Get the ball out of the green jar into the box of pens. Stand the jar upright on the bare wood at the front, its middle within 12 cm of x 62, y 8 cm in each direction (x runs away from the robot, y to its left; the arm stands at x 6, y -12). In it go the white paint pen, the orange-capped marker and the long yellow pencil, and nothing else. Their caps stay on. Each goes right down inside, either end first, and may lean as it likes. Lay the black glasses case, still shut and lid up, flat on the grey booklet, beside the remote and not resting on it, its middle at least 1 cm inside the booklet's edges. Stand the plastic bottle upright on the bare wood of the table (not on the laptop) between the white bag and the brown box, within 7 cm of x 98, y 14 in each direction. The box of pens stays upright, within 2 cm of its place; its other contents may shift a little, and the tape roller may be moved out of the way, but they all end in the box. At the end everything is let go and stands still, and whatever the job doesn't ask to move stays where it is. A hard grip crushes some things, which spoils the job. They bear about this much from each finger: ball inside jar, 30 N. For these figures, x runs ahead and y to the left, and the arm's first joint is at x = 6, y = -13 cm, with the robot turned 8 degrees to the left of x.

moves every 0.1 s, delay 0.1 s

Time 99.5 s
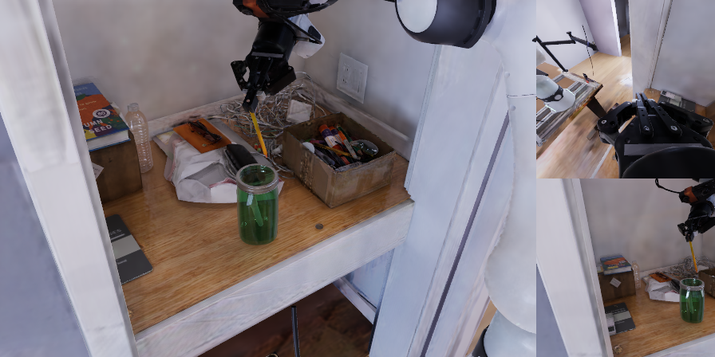C537 R490603439468548419410510542006e562539395

R496542502492506505494
R499545507495505506494
R500545509497504507494
R500545509498503507494
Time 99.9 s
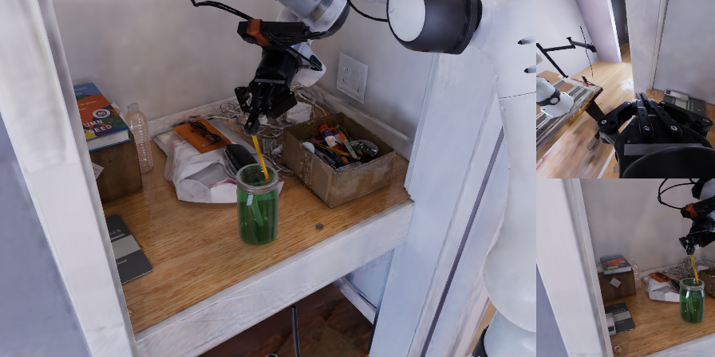C537 R491615438466541416411514543006e561543399

R500545510499503507494
R500544509499503507494
R500540509500502506494
R499533509500502506494
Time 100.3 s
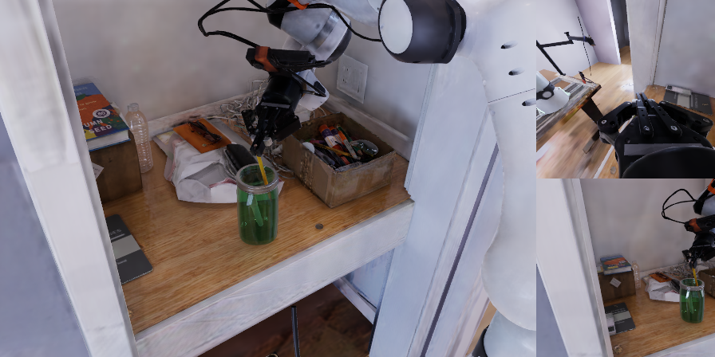C537 R493628440464538415411513543006e560549404

R498528509501502505494
R497523509502502505494
R496519509502502504494
R496517508502501504494
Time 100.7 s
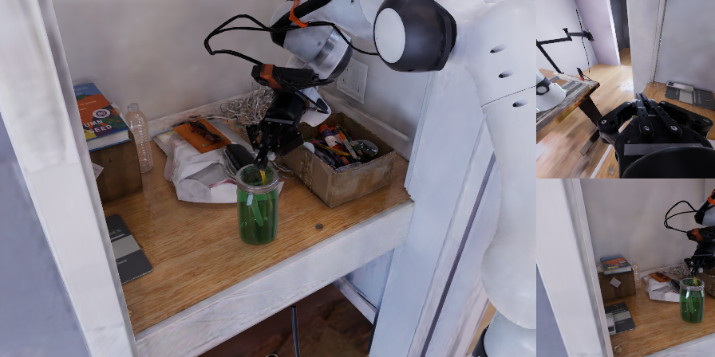C537 R495636441463536414411512544006e560553407

R496512507503501504494
R496512507503501504494
R496512507503501504494
R496513507503501504494
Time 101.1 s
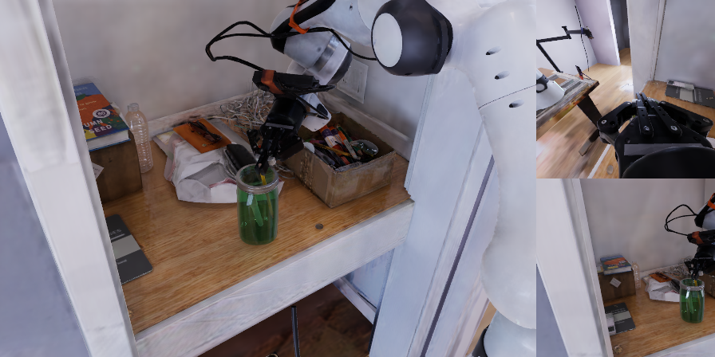C537 R495639441462535414411512544006e560555408

R497514507503501503494
R497513507502501503494
R496510506502501503494
R496507506502501504494
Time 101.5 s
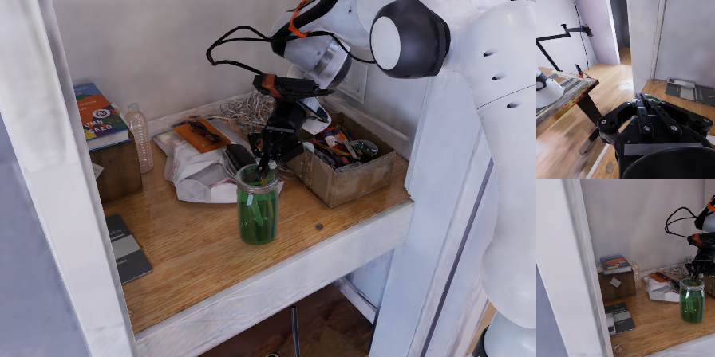C537 R495642442462535414411512544006e560556409

R495505505503501504494
R496504505503501504494
R496504505503501503494
R497503504502501503494
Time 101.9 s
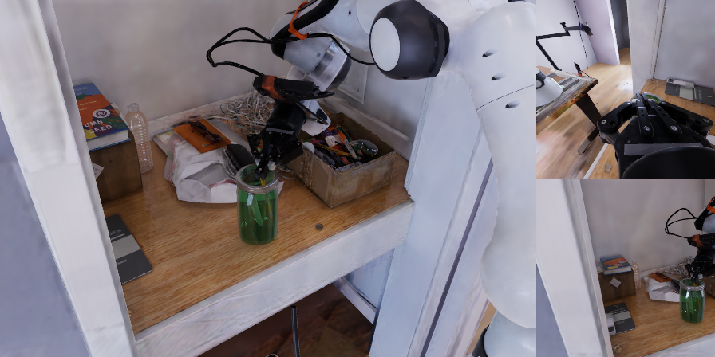C537 R495642442462536415411510544006e560557409

R498502503
R499502501
hold
hold
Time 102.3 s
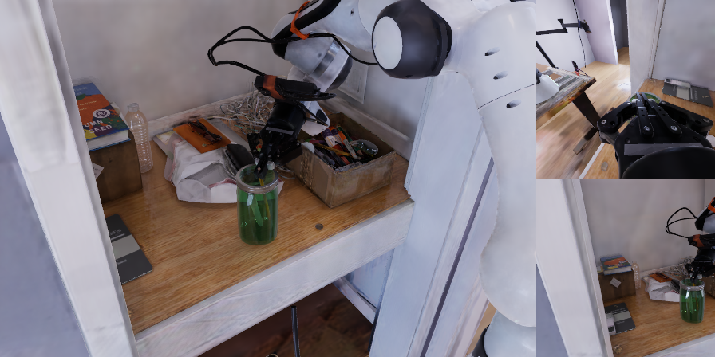C537 R494643443460536415411507545006e561557410

hold
hold
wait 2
R500500500500500499514
R500500500500500499511
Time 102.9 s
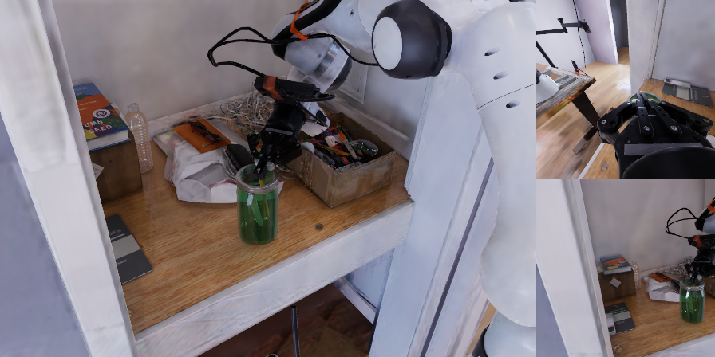C537 R494643443460536415411507545006e561557410

R500500500500500499511
hold
hold
hold
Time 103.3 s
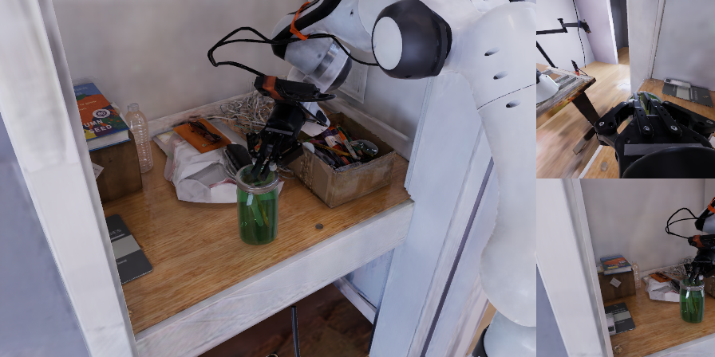C537 R494643443460536415411507545017e561557410

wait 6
R500491500
R500482500
R508473507505498499500
R516465513509496499500
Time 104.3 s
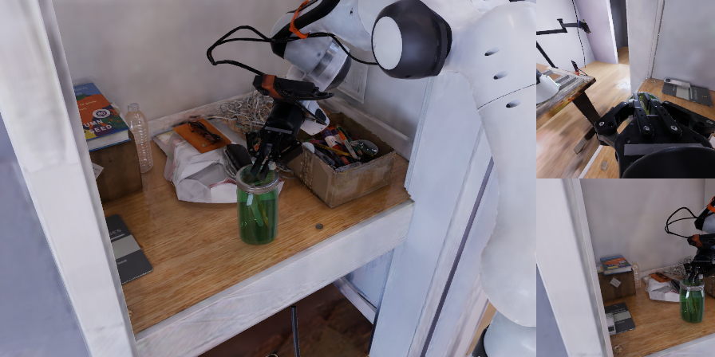C537 R494642444461537416411508545017e561556410

R527468521515493499500
R535474526519492499500
R529483519515493500500
R529491520516492501500
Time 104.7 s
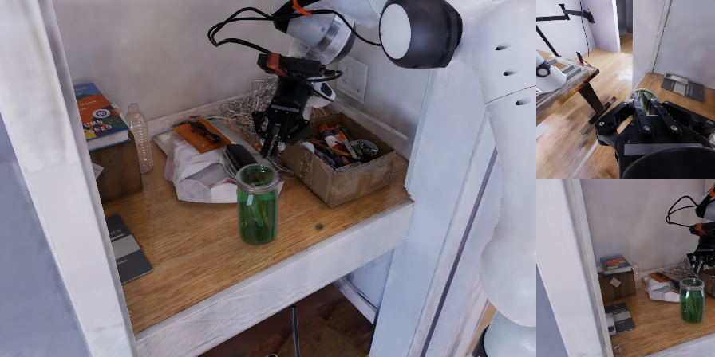C537 R500635450467550420409505541017e562552407

R530498523518491501500
R524501518514492501500
R526501521516492501500
R529501524519490501500
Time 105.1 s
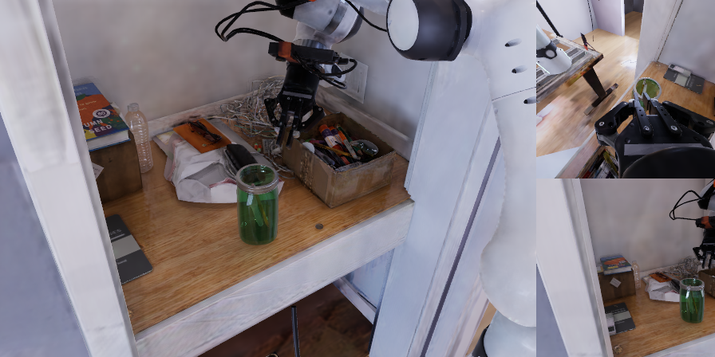C537 R508634457473563427406501535017e564548405

R524501518515492501500
R526501518516491501500
R529505520518490501500
R525506513515491501500
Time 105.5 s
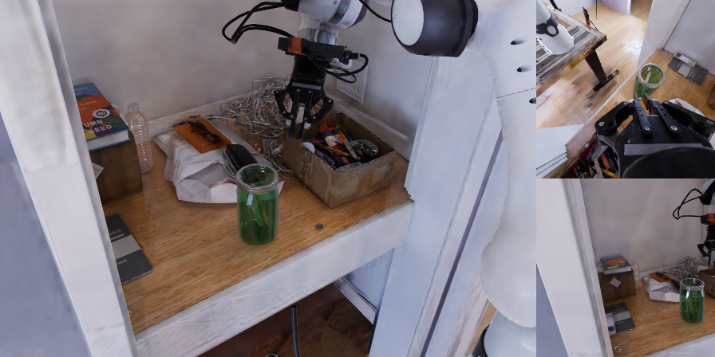C537 R515635466479576438404497529017e564545403

R527507513516490501500
R530509515518489500500
R526507510514491501500
R528507511515490500500
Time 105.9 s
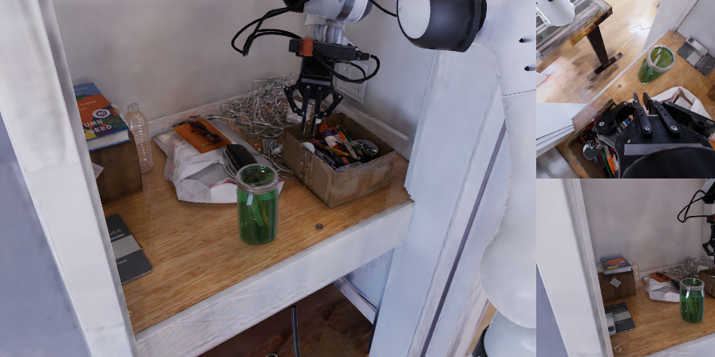C537 R522638475485586451402495521017e565542400

R532509514517489500500
R527508509514491500500
R529508509515490500500
R531509512517489500500
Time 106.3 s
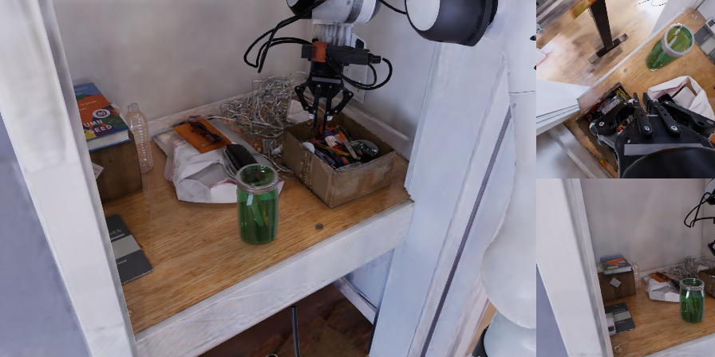C537 R529640482490593465401494513017e567539397

R526507507514490500500
R528508508515490500500
R531509512517489499500
R526508507513490499500
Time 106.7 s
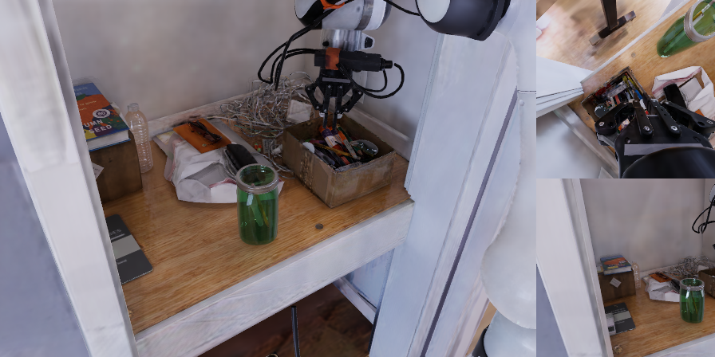C537 R537643490494598482400495505017e568535394

R529511507514490499500
R528512508515489499500
R527511507514490499500
R525513501511491499500
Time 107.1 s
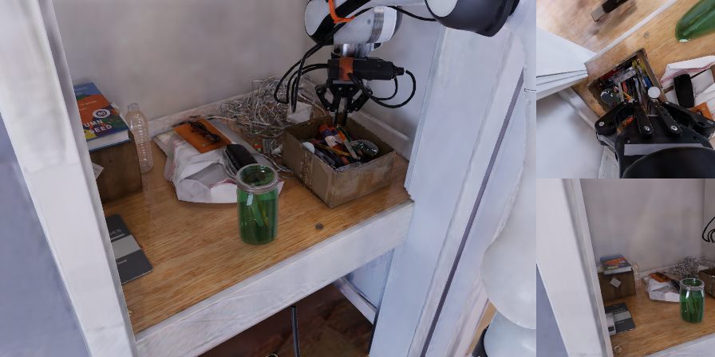C537 R544646498497600498400497497017e570533392

R522514498508492499500
R519514496507493500500
R517513495505493500500
R516511494504494500500
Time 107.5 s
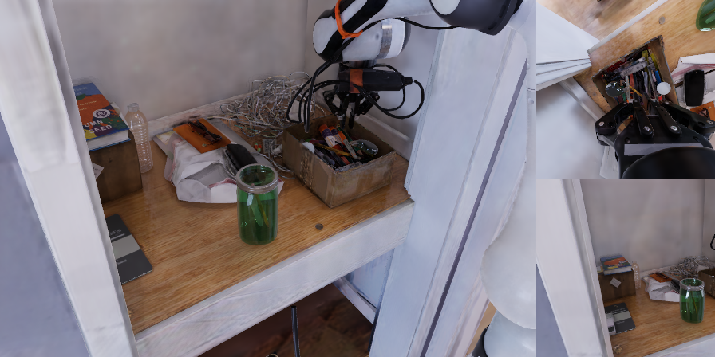C537 R548650501498600508400498493017e570533391

R515509493503495500500
R514508493503495499500
R513508493503495499500
R513508493502495499500
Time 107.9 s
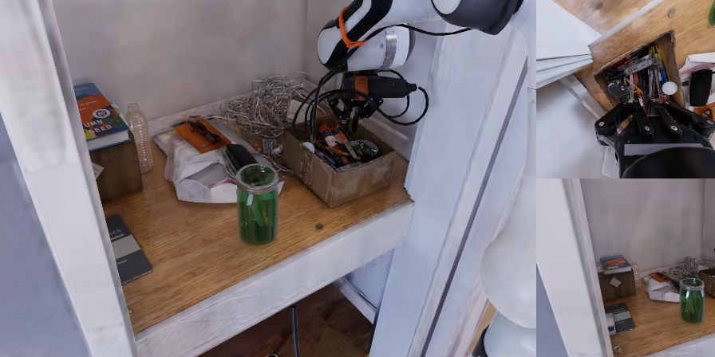C537 R551652502498599513400499491017e571533392

R512507493502495500500
R510505492501495500500
R509504492500496500500
R507503491499496500500
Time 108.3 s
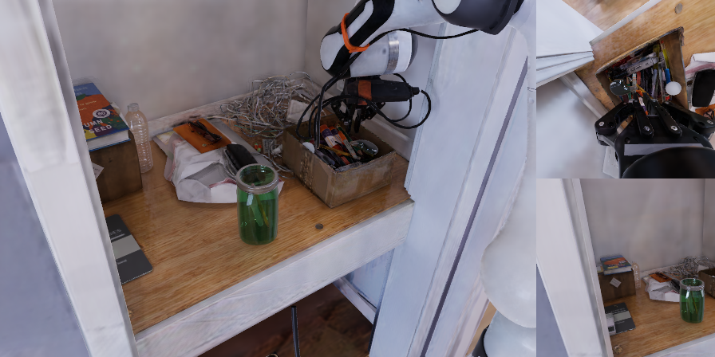C537 R552654503498599515401500489017e571533392

R506503491499497500500
R506502491499497500500
R506502491499497500500
R506502491499497500500
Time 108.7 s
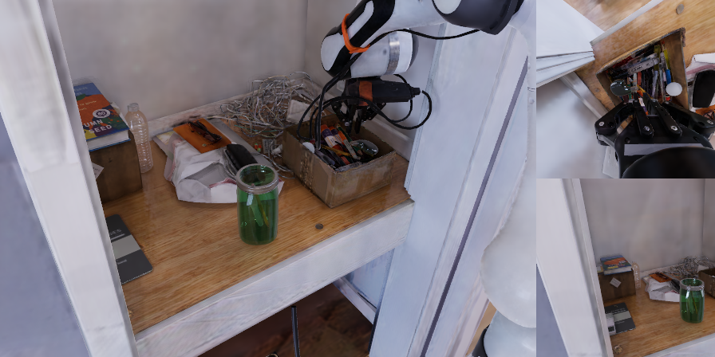C537 R553654503498599515401500488017e571532392

R504500493
R501499495
R498498497
R497498499
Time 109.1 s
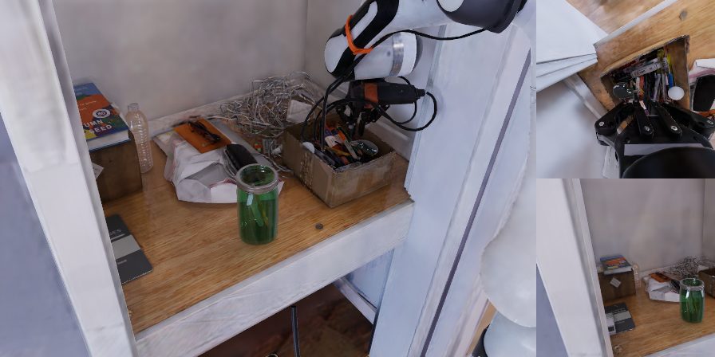C537 R555654501498599514401500486017e572532391

R498500500
hold
hold
hold
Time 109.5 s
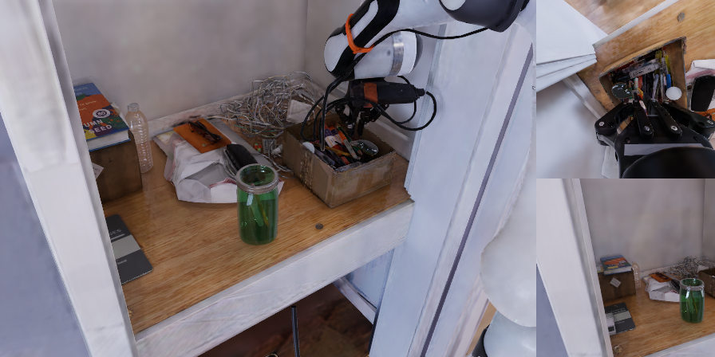C537 R554654500498599514401500486017e572531390

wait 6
R500506499507500501500
R500511496514500502500
R501515490518499503500
R502516483520499503500
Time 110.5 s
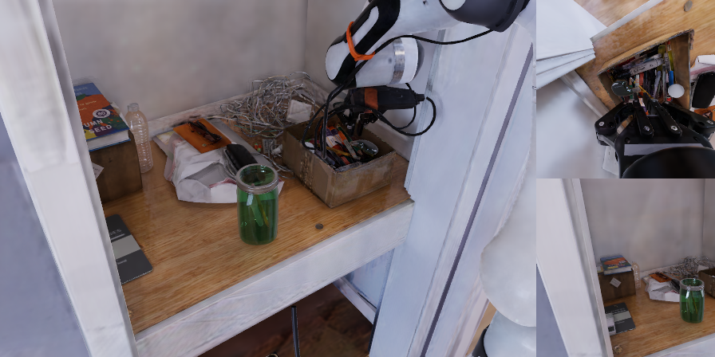C537 R554656502497597523401500486017e572531390

R502516480519499503500
R502516480518499503500
R502518482512499502500
R502520487506499502500
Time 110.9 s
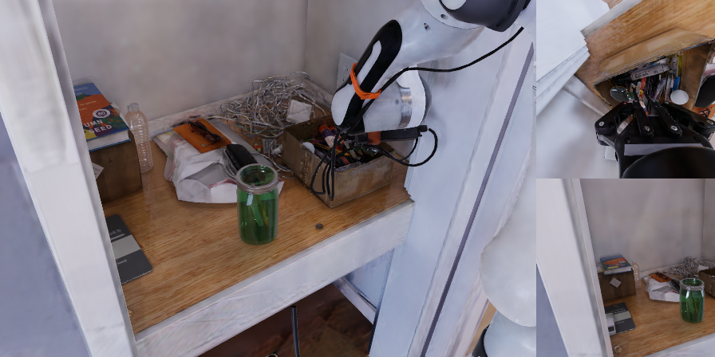C537 R554663499494590542401500485017e572531391

R502519494
R502517500
R502511502
R501507503
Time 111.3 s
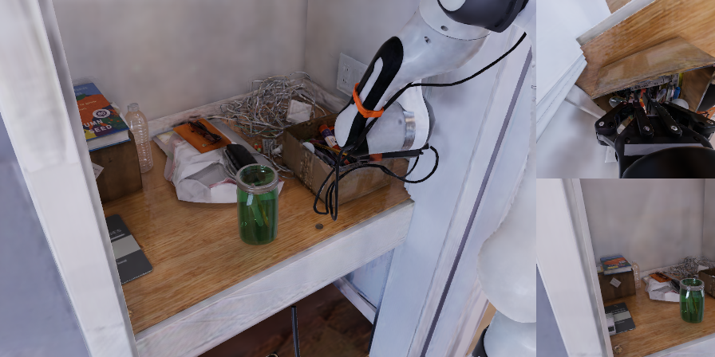C537 R555668495492589545401499485017e573533393

R500503503
R500501503
R500501503
R500501503
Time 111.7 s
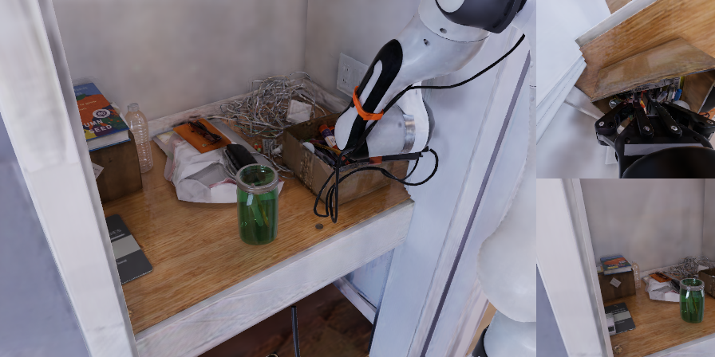C537 R555669495492589545401499485017e573534394

R500501503
R500501503
R500501503500500499483
R500501503500500499483
